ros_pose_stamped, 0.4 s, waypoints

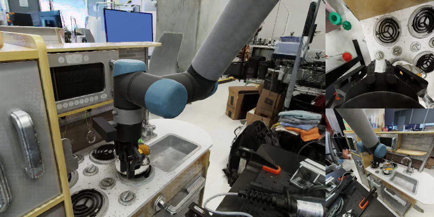R 601 89 102, 2 4 -100, 98 -20 1, 30. Camera 223 390 473, 60 -71 -36, -75 -66 4
pose: {position: {x: 0.6011, y: 0.0886, z: 0.1020}, orientation: {x: -0.773, y: -0.634, z: -0.020, w: 0.008}}
gripper: {position: 0.0302}

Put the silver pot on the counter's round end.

pose: {position: {x: 0.6346, y: 0.0634, z: 0.1275}, orientation: {x: -0.949, y: -0.307, z: -0.070, w: -0.025}}
